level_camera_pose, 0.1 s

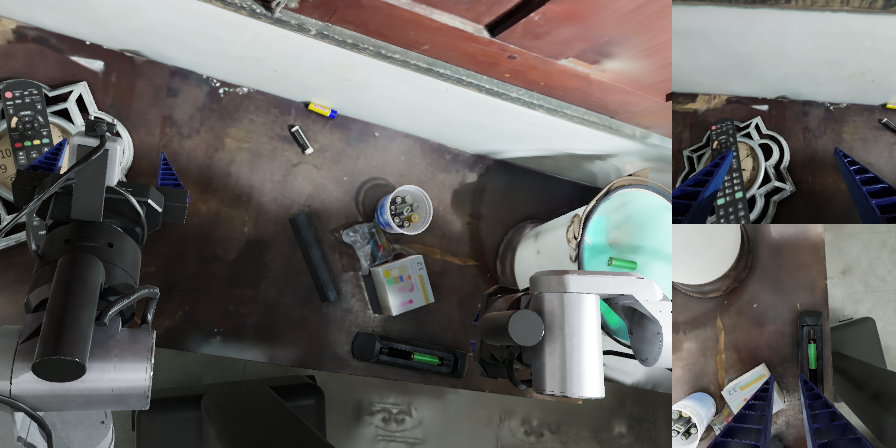R 476 710 -87, 34 93 -11, -22 -4 -98, 27. L -36 665 141, 7 60 80, 100 -1 -8, 103. Camera 866, 33 94 9, 94 -33 0
R619678228534593489478496402027 L491666285507560580600499492103

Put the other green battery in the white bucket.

R617684223534593489479497402027
